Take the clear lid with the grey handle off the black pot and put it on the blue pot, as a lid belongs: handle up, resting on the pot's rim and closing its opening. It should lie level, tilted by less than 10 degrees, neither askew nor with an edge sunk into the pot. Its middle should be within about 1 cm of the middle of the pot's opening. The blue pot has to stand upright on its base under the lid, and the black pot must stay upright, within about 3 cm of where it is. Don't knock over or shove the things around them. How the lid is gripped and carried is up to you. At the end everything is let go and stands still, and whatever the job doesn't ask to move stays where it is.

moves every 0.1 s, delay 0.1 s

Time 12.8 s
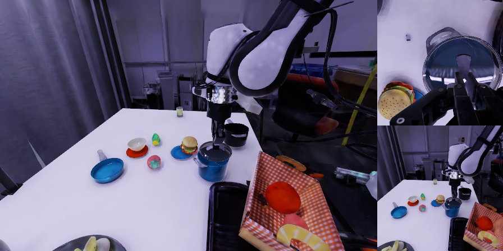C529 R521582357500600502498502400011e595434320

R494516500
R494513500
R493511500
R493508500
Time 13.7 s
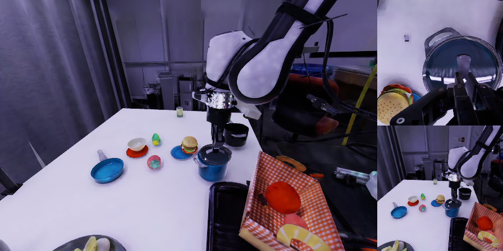C529 R521585356500600502497502400011e593436321

R496504502
R498501502
hold
R501498500
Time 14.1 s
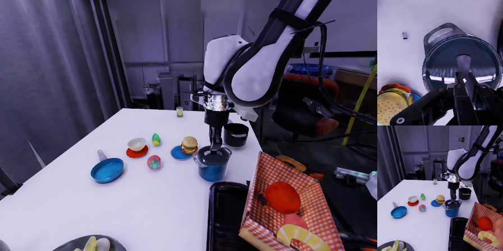C529 R520587357500600502497502400011e591437321

R501498499
R502498499
R502498499
R502498499
R502498499
R502498499
R502498499
R502498499
R502498499
R502498499
R502499499
R502499499
R502500499
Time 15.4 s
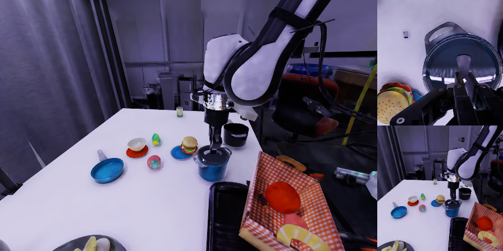C529 R520586357500600502498502400011e591437321

hold
hold
hold
hold
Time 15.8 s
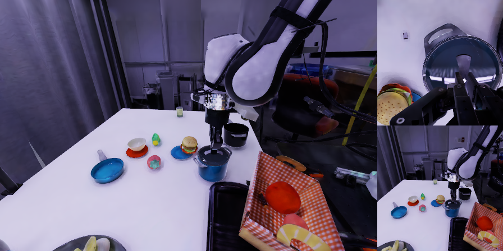C529 R520586357500600501497501400011e591437321

hold
R500500500500500500540
R500500500500500500540
R500499500500500500540
R500499500500500500540
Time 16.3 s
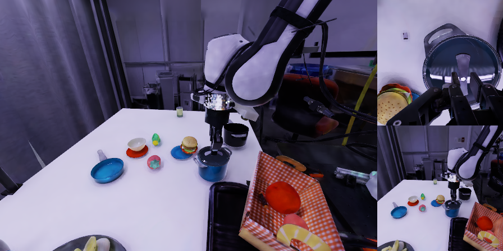C529 R520586357500600501497501400030e592436321

R500482500500500500540
R500465500500500500540
R501443500500500500540
R502425501501500500532
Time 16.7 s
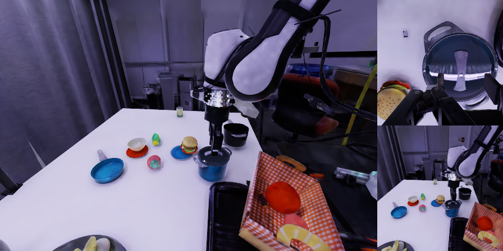C529 R519580357499600500498500400065e597434320

R503440502502501499523
R504461501502501499514
R504484501502501499505
R505500501502501498500
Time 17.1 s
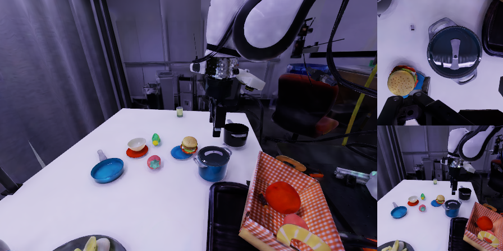C529 R519564356497600500499500400088e608429319

R504506502502501497500
R503506503503501497500
R500504503502501498500
R499503502
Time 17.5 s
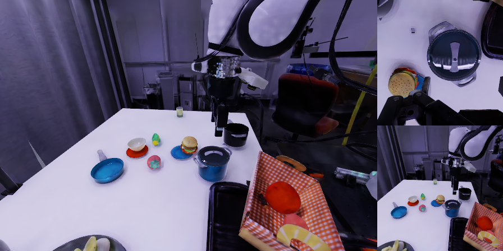C529 R520565356499600501498501400088e608429319

R498502502
R497500502
R497499502
R497499502
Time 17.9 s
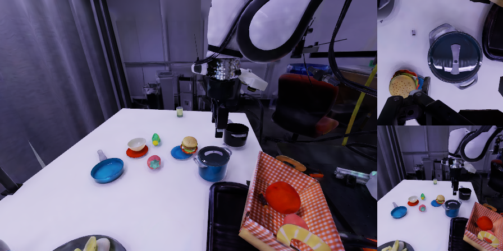C529 R520565357500600502498502400088e608429319

R497499501
hold
hold
hold
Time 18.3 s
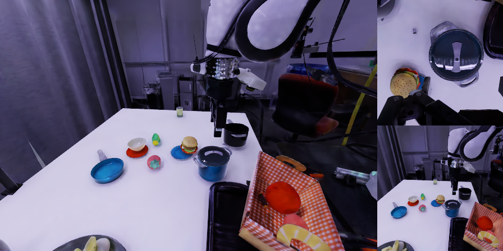C529 R520565357499600502498502400088e607429319

hold
hold
hold
hold
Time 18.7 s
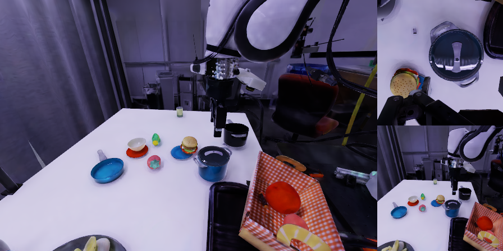C529 R520565357500600502498502400088e607429319

hold
hold
hold
hold
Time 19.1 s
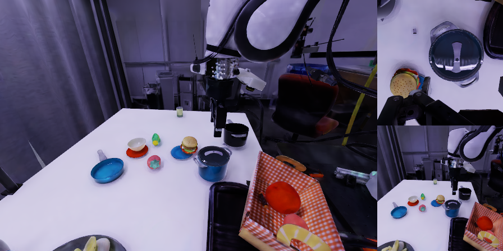C529 R520565357500600502498502400088e607429319

hold
hold
hold
hold
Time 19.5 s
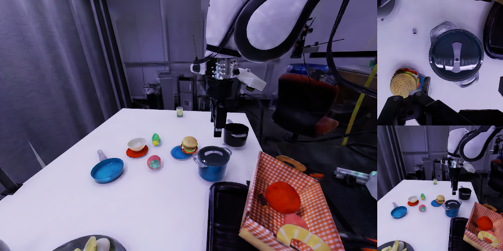C529 R520565357500600502498502400088e607429319

done
